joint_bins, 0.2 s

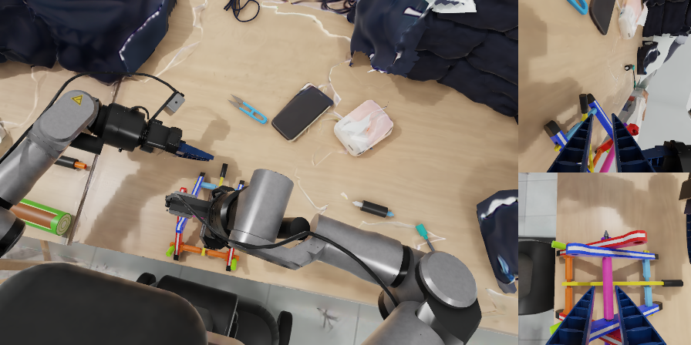R joints -54 -48 62 -126 116 -70 81, 241 5 111, -3 42 -91, 100 6 -1, 25. L joints -29 37 -25 -74 -73 -68 -89, 371 54 93, 5 -89 -46, 0 -46 89, 23. Camera 189 -120 911, 21 6 -98, 26 -97 0

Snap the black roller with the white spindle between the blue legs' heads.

118 125 118 119 113 118 136 66 128 128 128 128 128 128 128 58
